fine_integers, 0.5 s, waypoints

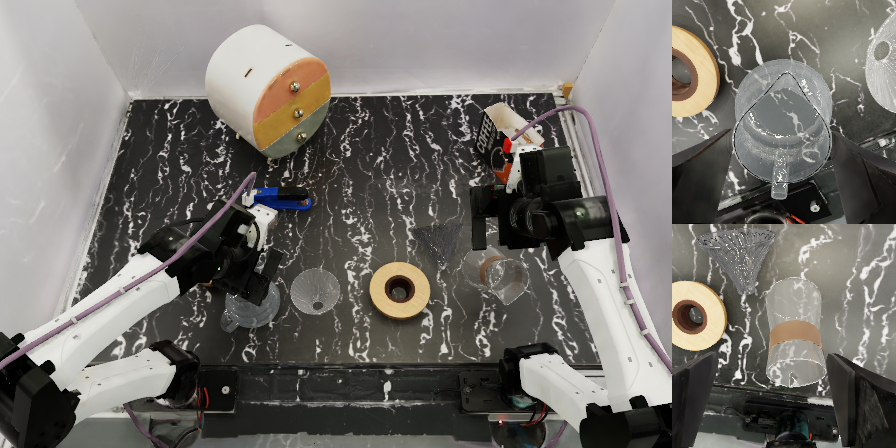R 217 -267 210, 57 9 -82, 9 -99 -4, 88. L 176 185 112, 40 -21 -89, -45 -89 1, 76. Camera -210 -15 952, 52 4 -85, 1 -100 -4
21677,-26671,21008,-29309,-1193,-9237,8848,17557,18466,11246,28684,-6730,6888,7589

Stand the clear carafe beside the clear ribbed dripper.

20205,-28899,17650,-28402,27,-11174,8860,17650,18386,9568,28656,-6725,6945,3453
